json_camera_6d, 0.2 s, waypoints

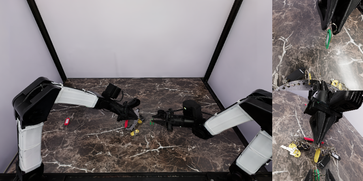R 93 145 688, -91 2 41, 17 -90 41, 20. L -3 146 727, 84 48 27, -9 60 -79, 2. Camera 656, 0 -76 -65
{"right": {"position": [0.093, 0.145, 0.688], "rotation": [-0.376, -0.442, -0.815, 0.165, -0.897, 0.410], "gripper": 0.020}, "left": {"position": [-0.003, 0.146, 0.727], "rotation": [0.543, -0.639, -0.545, -0.086, 0.603, -0.793], "gripper": 0.002}}

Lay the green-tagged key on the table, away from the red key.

{"right": {"position": [0.127, 0.142, 0.691], "rotation": [-0.477, -0.592, -0.650, 0.345, -0.806, 0.481], "gripper": 0.018}, "left": {"position": [0.005, 0.122, 0.726], "rotation": [0.520, -0.699, -0.490, 0.131, 0.633, -0.763], "gripper": 0.000}}
